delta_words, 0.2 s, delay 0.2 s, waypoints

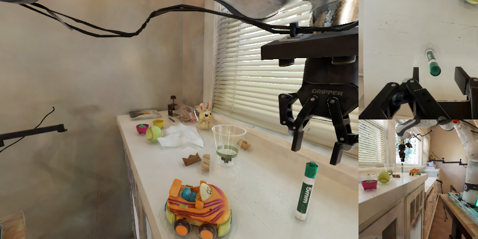R 230 137 272, -3 100 -3, -54 1 84, 53. Camera 281, 0 28 96, 100 1 0

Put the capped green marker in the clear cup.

R right 5 down 19 away 4 tipaway 2 ccw 1 tipright 1 open 1
